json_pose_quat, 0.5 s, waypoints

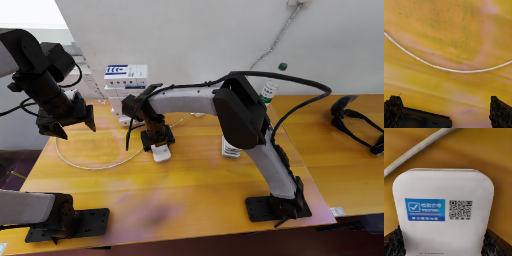R 238 70 16, 0 -1 -100, 30 -95 1, 63. L 217 290 161, -1 -1 -100, 31 -95 1, 76. Camera -90 2 553, 62 -10 -78, -8 -99 6
{"right": {"position": [0.238, 0.070, 0.016], "rotation": [0.003, 0.988, 0.152, 0.000], "gripper": 0.063}, "left": {"position": [0.217, 0.290, 0.161], "rotation": [0.005, 0.988, 0.155, -0.003], "gripper": 0.076}}

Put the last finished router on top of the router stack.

{"right": {"position": [0.239, 0.059, 0.077], "rotation": [0.000, 0.991, 0.136, 0.001], "gripper": 0.053}}
